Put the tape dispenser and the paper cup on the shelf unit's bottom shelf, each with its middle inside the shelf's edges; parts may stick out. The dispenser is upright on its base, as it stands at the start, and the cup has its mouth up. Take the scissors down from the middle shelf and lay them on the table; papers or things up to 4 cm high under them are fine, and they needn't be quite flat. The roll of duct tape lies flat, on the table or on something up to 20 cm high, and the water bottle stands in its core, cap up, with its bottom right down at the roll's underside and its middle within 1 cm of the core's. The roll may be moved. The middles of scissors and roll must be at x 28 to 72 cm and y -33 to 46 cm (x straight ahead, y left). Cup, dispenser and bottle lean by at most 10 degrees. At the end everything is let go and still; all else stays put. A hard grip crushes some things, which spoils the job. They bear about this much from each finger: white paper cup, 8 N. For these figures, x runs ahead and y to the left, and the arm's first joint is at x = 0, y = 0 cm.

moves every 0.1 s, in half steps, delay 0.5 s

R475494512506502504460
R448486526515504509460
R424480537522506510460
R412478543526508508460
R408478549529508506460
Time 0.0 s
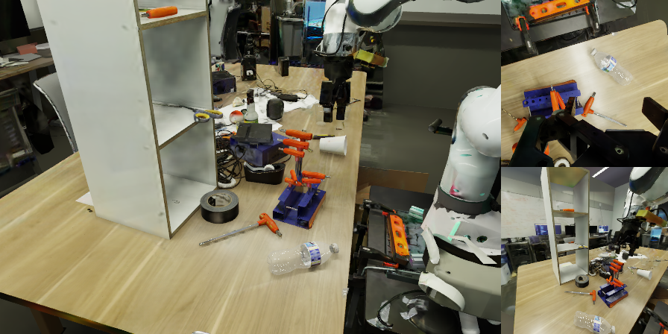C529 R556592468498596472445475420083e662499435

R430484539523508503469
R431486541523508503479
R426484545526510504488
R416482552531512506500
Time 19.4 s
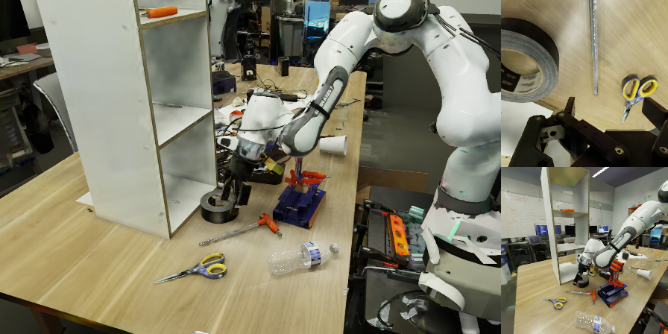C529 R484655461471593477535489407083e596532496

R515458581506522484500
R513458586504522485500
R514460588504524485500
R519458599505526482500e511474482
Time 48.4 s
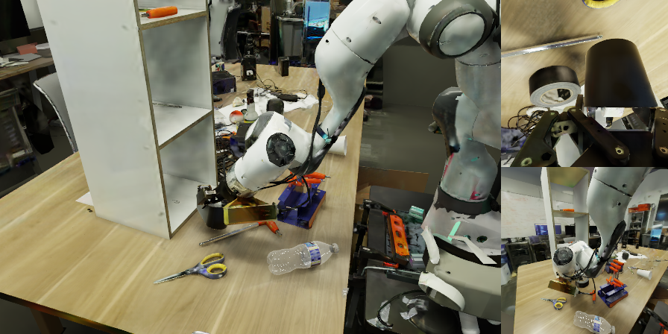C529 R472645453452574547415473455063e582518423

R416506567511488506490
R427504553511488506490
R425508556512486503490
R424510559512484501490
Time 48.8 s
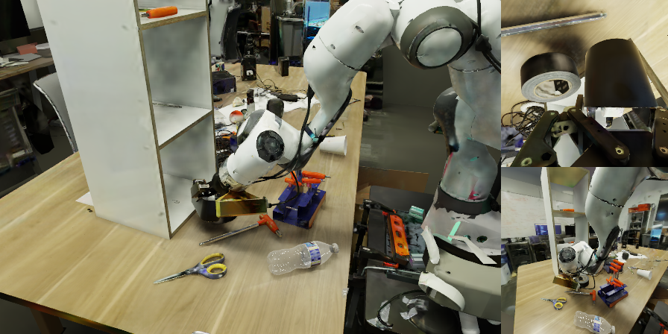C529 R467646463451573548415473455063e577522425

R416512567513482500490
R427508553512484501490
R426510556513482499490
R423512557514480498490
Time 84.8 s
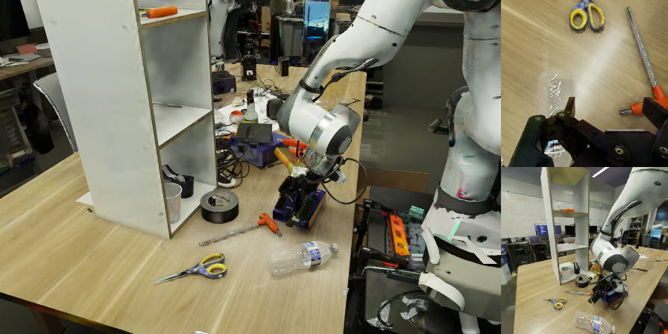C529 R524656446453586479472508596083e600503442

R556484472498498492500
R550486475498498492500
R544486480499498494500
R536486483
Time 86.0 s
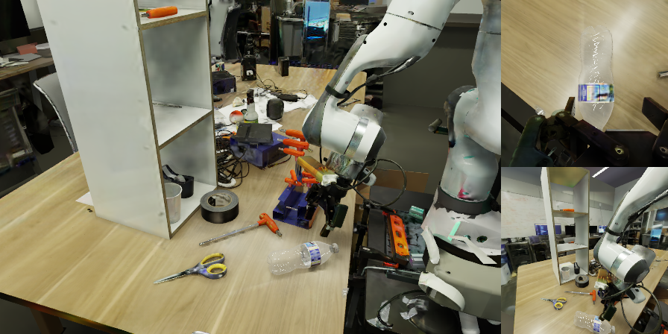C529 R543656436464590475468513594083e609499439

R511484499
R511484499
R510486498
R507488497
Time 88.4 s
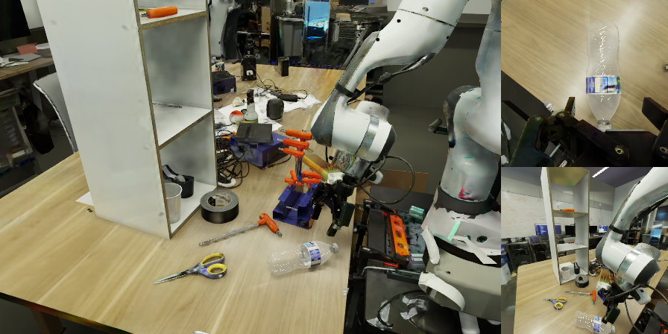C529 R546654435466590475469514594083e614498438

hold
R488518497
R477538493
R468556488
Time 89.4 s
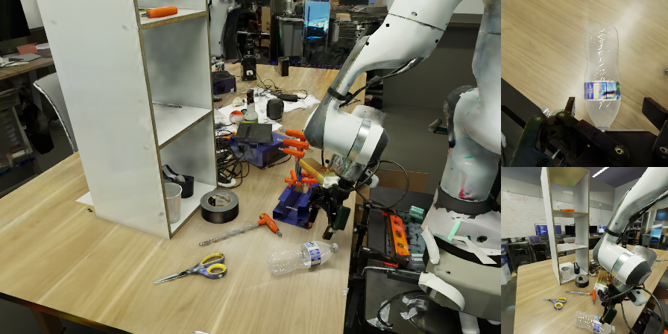C529 R543659434465590475469514594083e606501438

R476554480
R482538484
R488524488
R494512492
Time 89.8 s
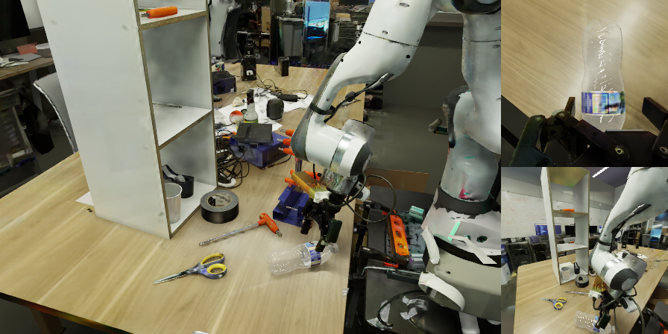C529 R539668432466591475469514594083e594507437

R497502493
R497498493500502504460
R498498492499502503460
R499498494501500502460
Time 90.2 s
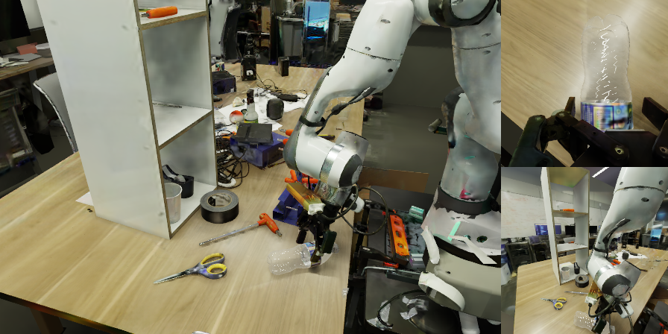C529 R536674431467591475469514594083e588511435

R501498497500500500460
R502498499500500500460
R502500499500500500460
R502500499500500500460
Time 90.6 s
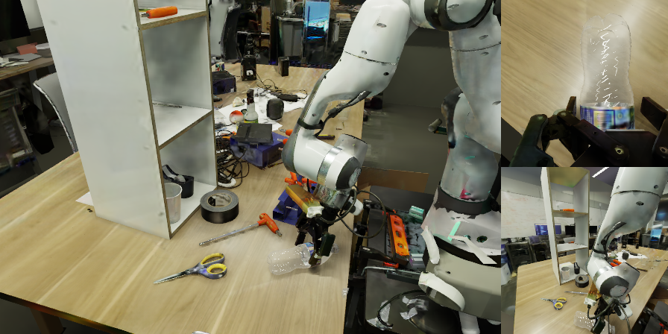C529 R536675430465591475469514594070e587512435

R502500499500500500460
hold
hold
hold
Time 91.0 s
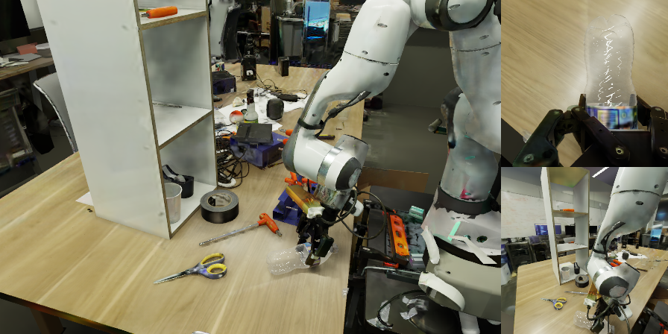C529 R536675430465590475469514594056e587512435

hold
R486490498505494498490
R472480495511488495490
R453468499519474494490
R438460504523466492490
R433456513523464496490
R437458520520468500490
R448462526516474501490
R466472522512486501490
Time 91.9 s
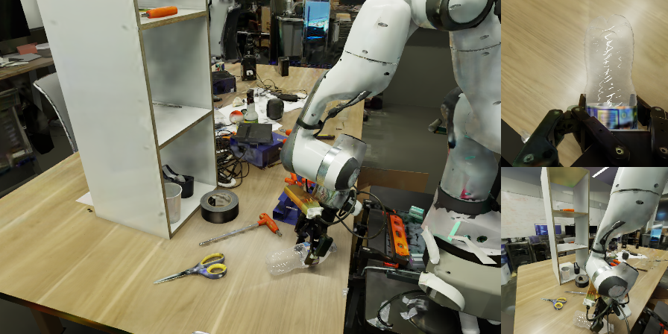C529 R533673430469592477460509591056e587512435

R476476520510488502490
R481478517508490503490
R481478517507490501490
R481476517507490501490
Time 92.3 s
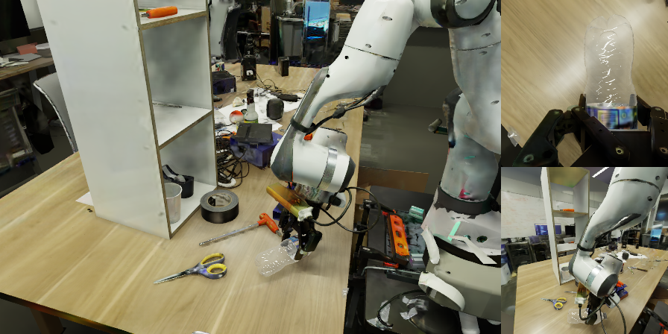C529 R525669431474595481445502583056e587511435

R483476516507492501490
R486476517507492501490
R488476517508492503490
R491480513505494502490
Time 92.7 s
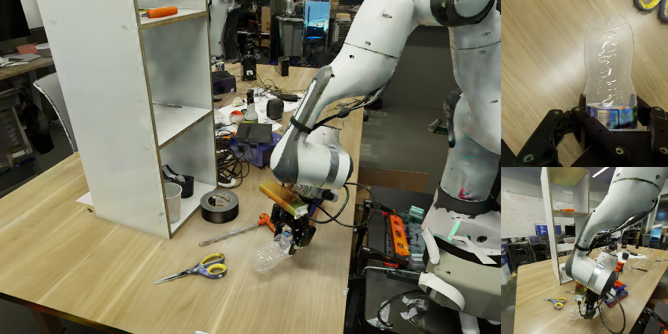C529 R521667433474595483439498579056e588511436

R494482507
R497484503
R501486502
R501486502
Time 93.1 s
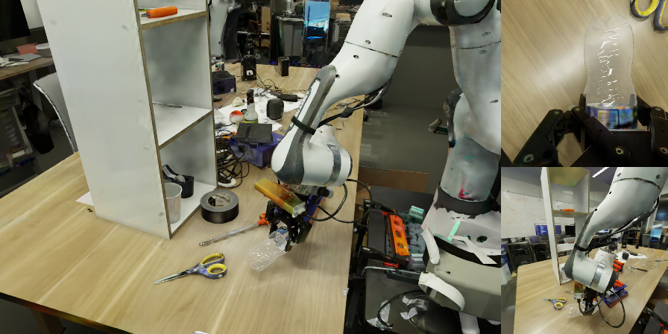C529 R519666435475595484434495575056e588511436

R501486502
R501488502
R500490500
R500494500
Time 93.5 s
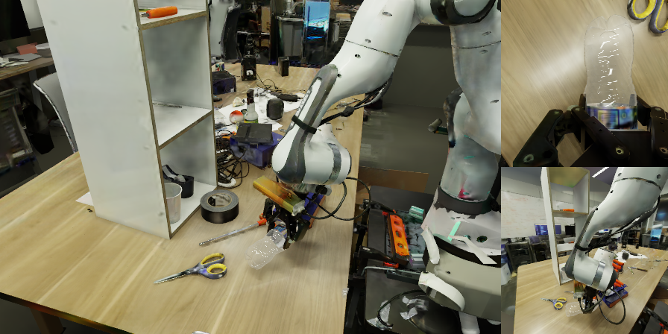C529 R518665435475596484432494573056e589510436

hold
hold
R499504503
R499504503
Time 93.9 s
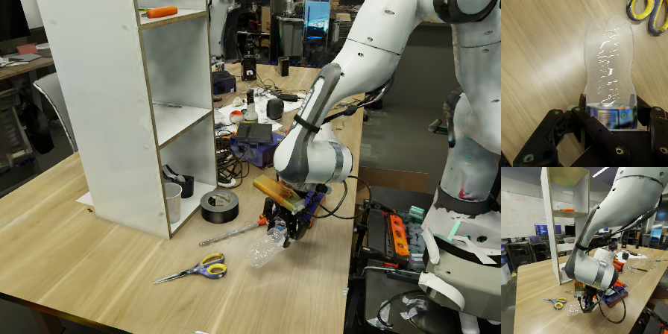C529 R518664436475596485433494574056e590510436

hold
hold
hold
hold
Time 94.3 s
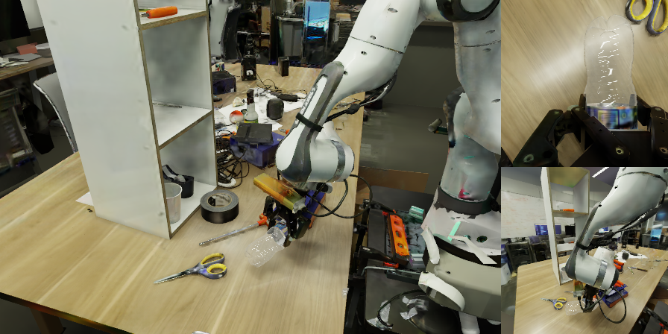C529 R518663436475596485433494574056e590509436

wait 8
R496500500
R496500500
R482492515507492501490
R470486531512484503490
R457476550521478502490
R450470558525476502490
R457470550522480501490
R457466546522482499490
R458464548523482496490
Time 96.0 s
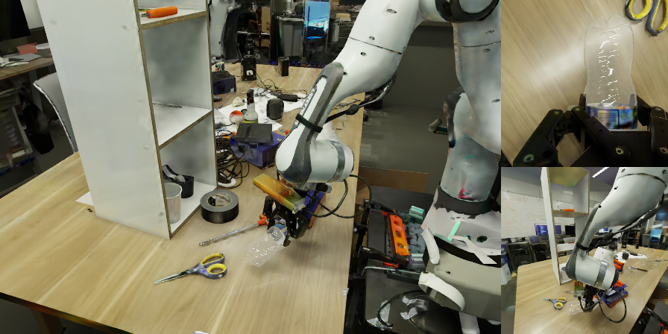C529 R516663439474596488429490570056e590509436

R454462549523482494490
R453462552526484490490
R452462555527486488490
R453466557529488487490
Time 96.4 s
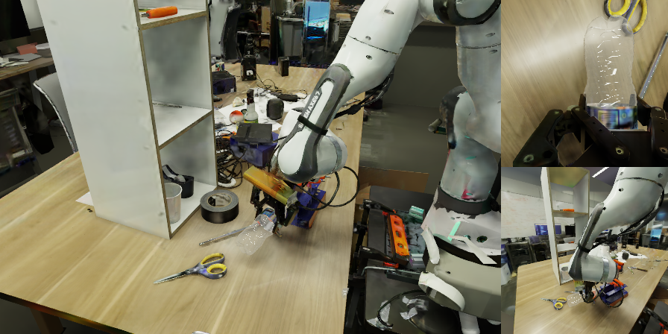C529 R509659448474596497422480560056e591509433

R450466560532490483490
R450466564537492479490
R457472555533496481490
R455470556537496479490
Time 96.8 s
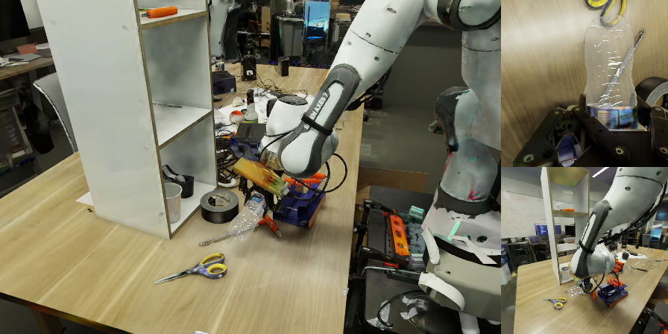C529 R500651458476597509415474547056e591510427

R455470560542496476490e465554437
R453470565549496473490
R454470567553498471490
R457474564553498471490
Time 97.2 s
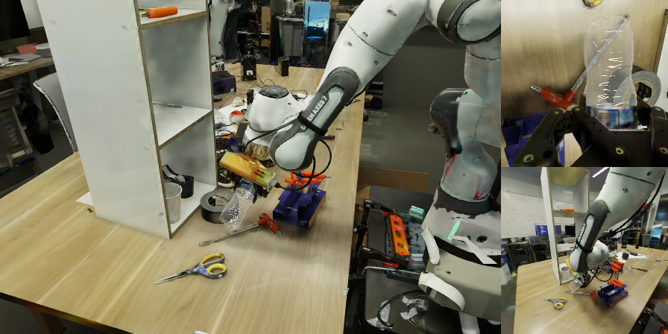C529 R494645466481596521411474538056e590512421

R458478561555498471490
R461482559556498472490
R463484559558496473490
R466488555558494473490
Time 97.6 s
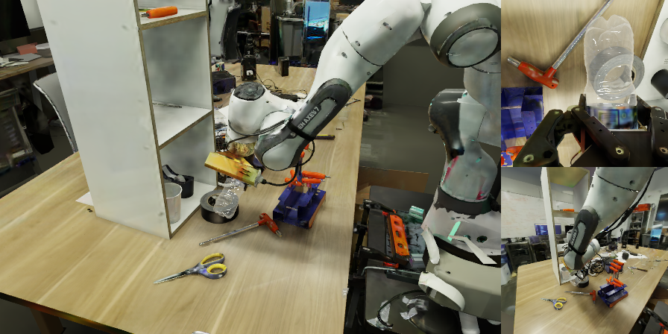C529 R487641474490592539407478529056e586519413

R470488549555494475490
R477490537544498482490
R480490533541498484490
R485488529537498485490
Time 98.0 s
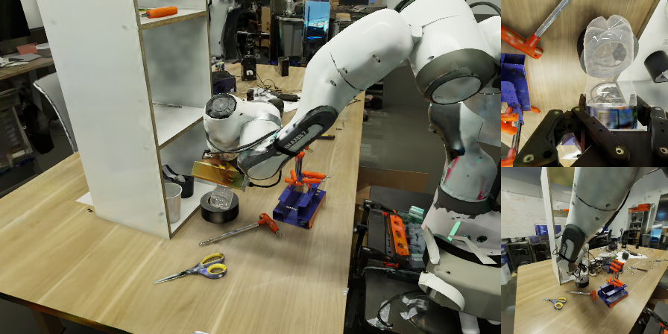C529 R482638482500580560404485521056e580531405

R486488526535496486490
R490488522529498491490
R493492519531496490490
R495494518532496488490
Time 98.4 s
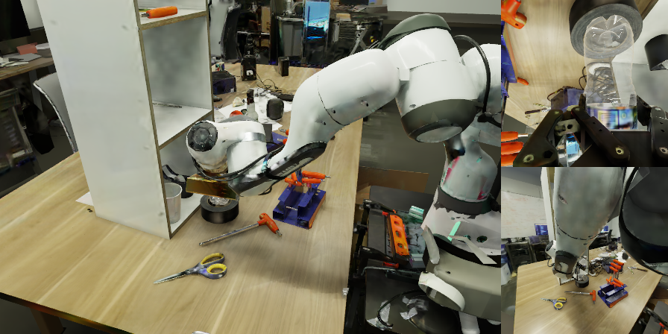C529 R478639487505566575401491514056e575544399

R497496517534494487490
R497496512529496491490
R500492509522500495490
R501488506514502498490
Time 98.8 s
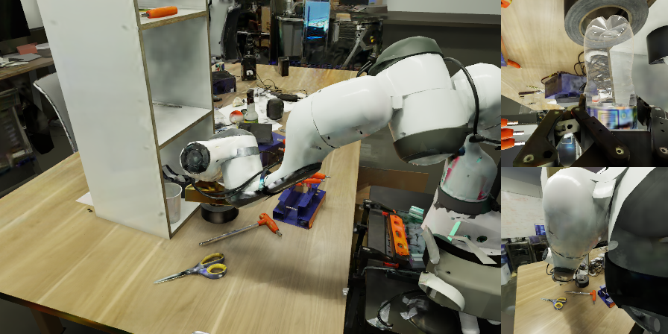C529 R475639490506555583401496510056e573552397

R502484505511502499490
R504482505509504500490
R506482504507504501490
R505488502
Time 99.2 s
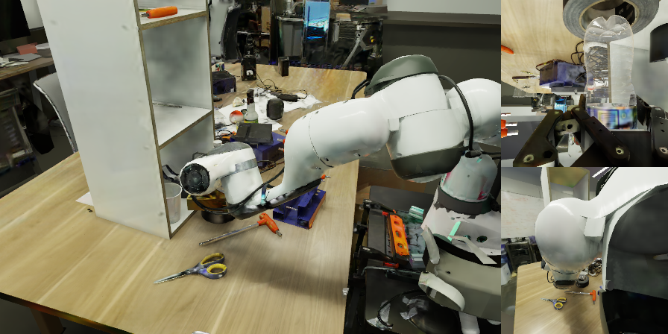C529 R475641492505545589400500506056e572558395

R504494500
hold
hold
hold
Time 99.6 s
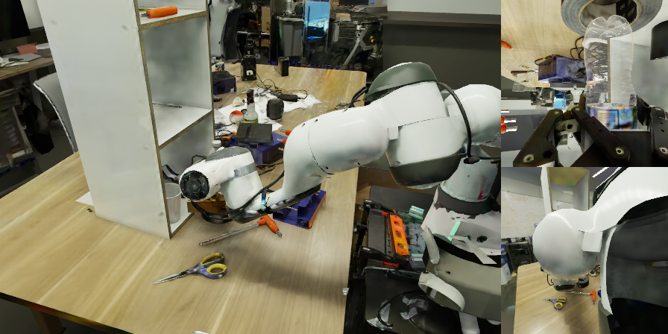C529 R474639492506542591400500506056e572561394

hold
R500508500
R496514500
R494520501
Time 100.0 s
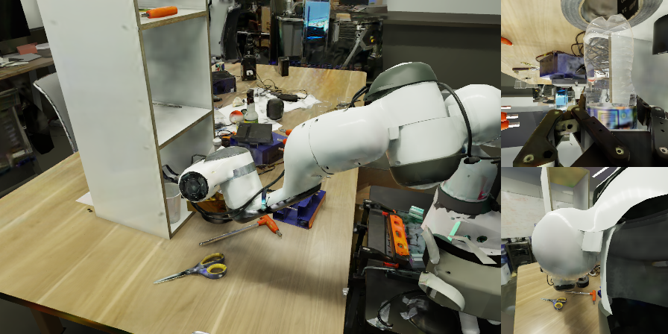C529 R475638493506540591400500507056e572561394

R493520499
R494524501
R494528501
R495530502
R493532503
R493534503
R493534503
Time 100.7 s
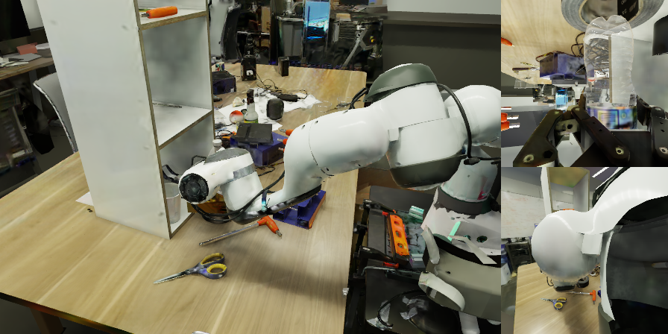C529 R475639492506540592400500507056e572561394

R493534503
R493534503
R493534503
R493534503
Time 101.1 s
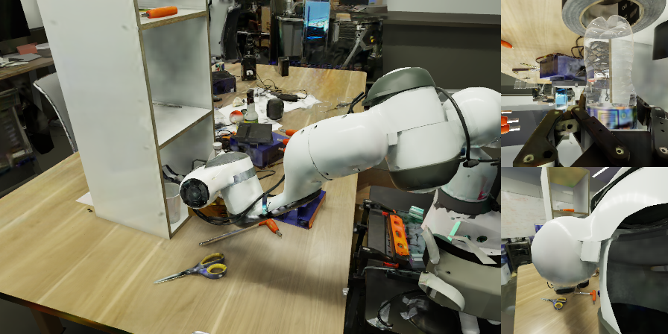C529 R475642492506539592400500507056e571563394

R493532503
R493532503
R493534503
R492536502
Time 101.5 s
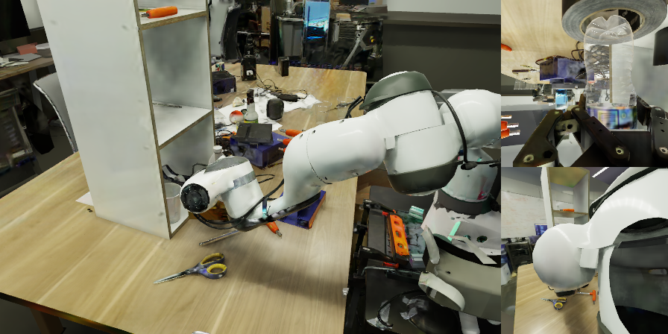C529 R475645492506539592400500507056e571565394

R492538502
R493538503
R495538502
R495538502
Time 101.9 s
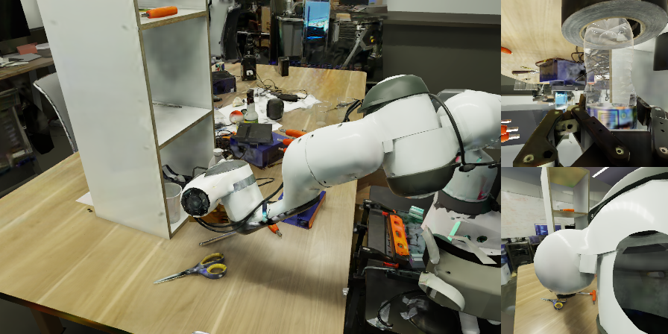C529 R475647492506538592400500507056e570566395

R495538502494502501490
R495540502494502501490
R495540502494502501490
R495534502494502501490
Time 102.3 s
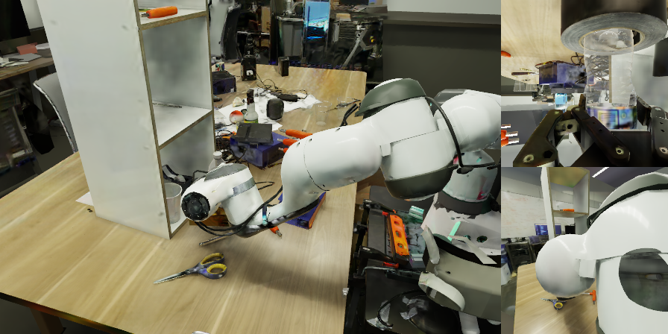C529 R475650492506538592400500506056e570568395

R495528502494502501490
R495524502494502501490
R496520502494502501490
R496516502494502501490
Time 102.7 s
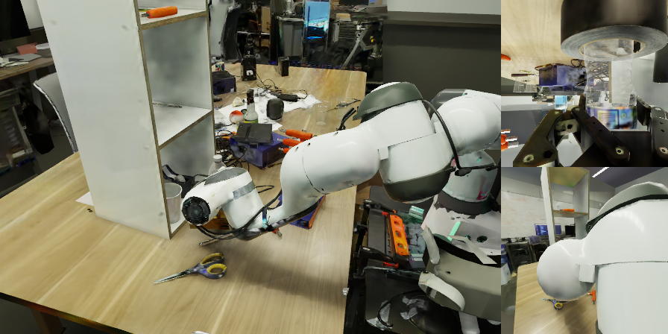C529 R475653492506538592400500506056e569570396

R498512501
R498506501
hold
hold
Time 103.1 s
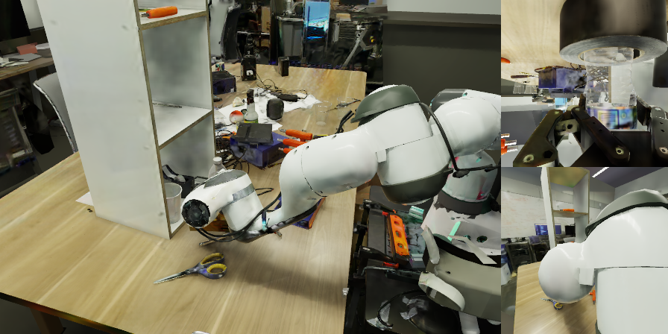C529 R474655492506539592400500507056e569571396

hold
hold
hold
hold
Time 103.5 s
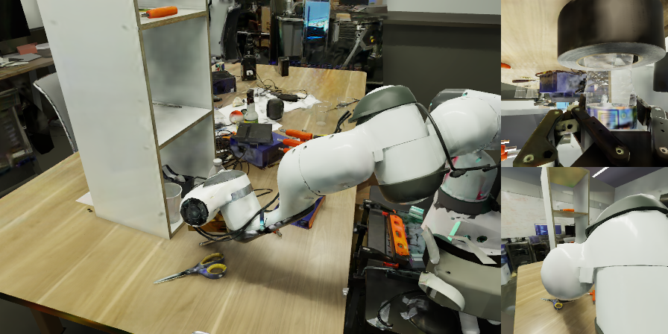C529 R474656493507540591400499508056e568571397

R502500499500498500526
R502500499500498500526
R502500499500500500526
R502500499500500500520
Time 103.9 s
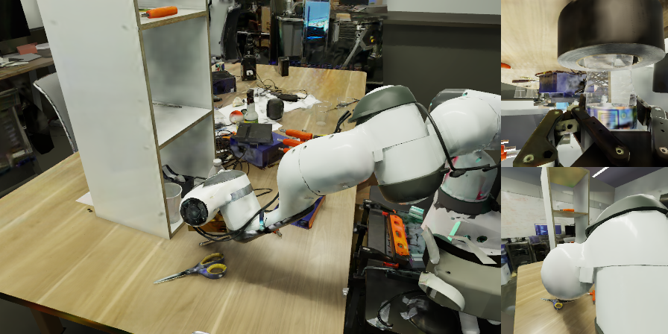C529 R474656493507541591400500507056e568571397

R500498500500500500511
hold
hold
hold
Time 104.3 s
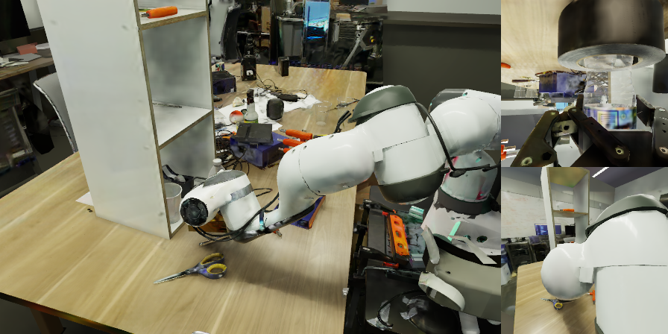C529 R474656493507541591400500507071e568571397

hold
hold
hold
hold
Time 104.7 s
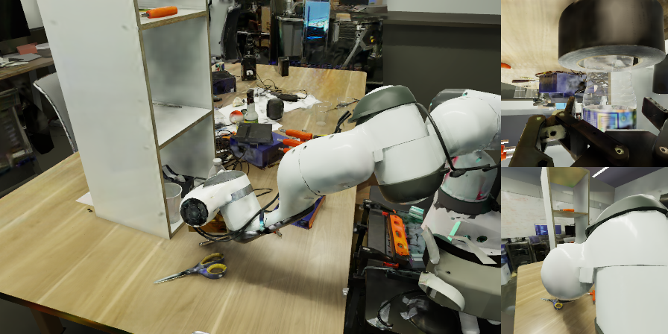C529 R474656493507541591400500507083e568571397

hold
R500476496
R501454493
R500422487
R506400480
R511386475
R516382473
R521382473
R521382475
R520416482
R521450488
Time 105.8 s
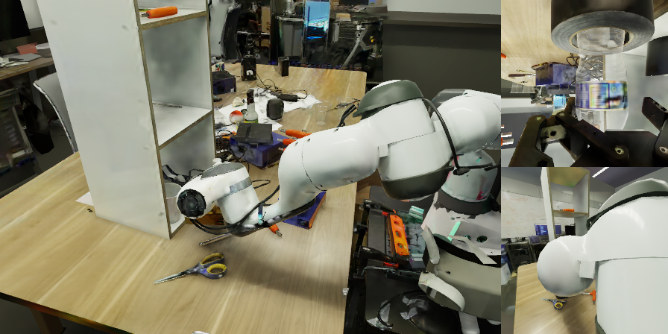C529 R471645491505540592400499506083e570566395

R520478495
R517488499
R515490500
R512490497
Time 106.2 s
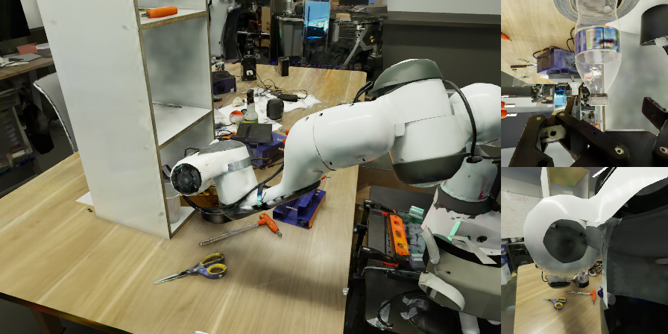C529 R471628488505542591400499506083e573558393

R509490496
R506494495
R505496496
hold
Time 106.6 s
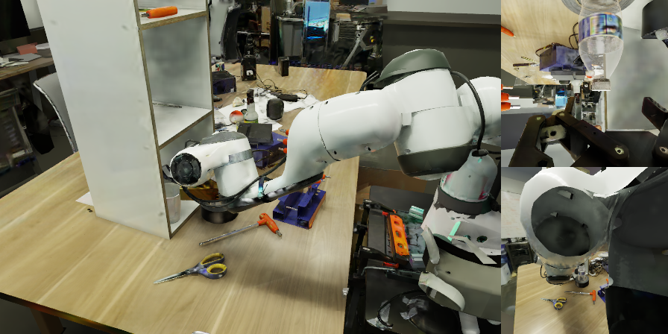C529 R473626488506541591400500507083e575555393

hold
hold
hold
hold
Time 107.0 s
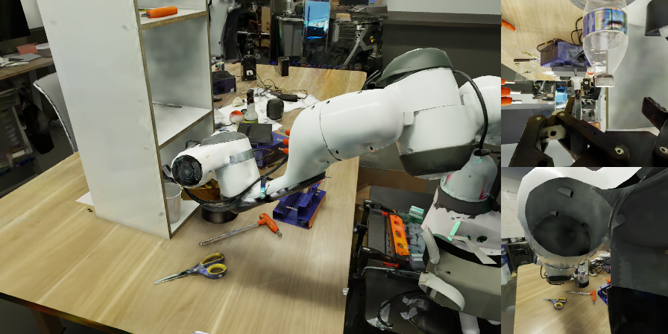C529 R473625487507540591400501507083e575554392

hold
hold
hold
hold
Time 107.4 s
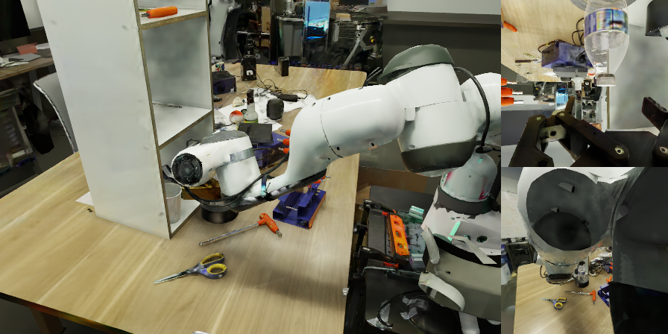C529 R474625487507541591400501507083e575553393

hold
hold
hold
hold
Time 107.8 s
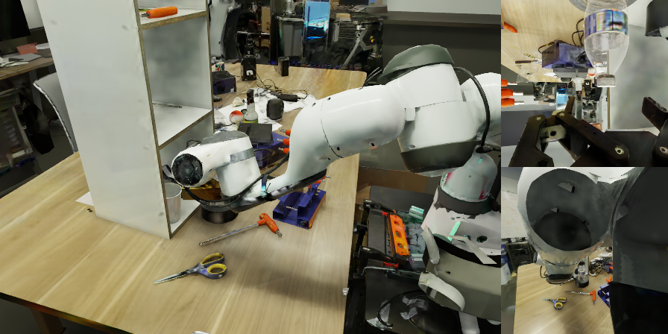C529 R474625487507541591400500507083e575553393

hold
hold
R496500500
hold
